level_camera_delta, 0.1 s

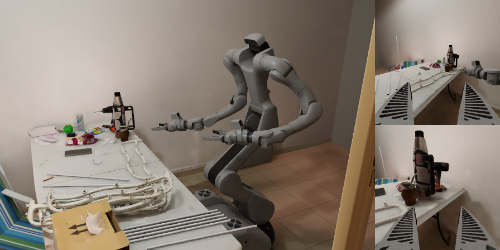R -228 851 2292, -90 21 38, 39 0 92, 104. L 124 699 1751, -85 14 50, 51 0 86, 119. Base. Camera 941, 0 34 94, 100 0 0

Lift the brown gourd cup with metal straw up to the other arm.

R500500500500500500501 L500500500500500500500 B510503497
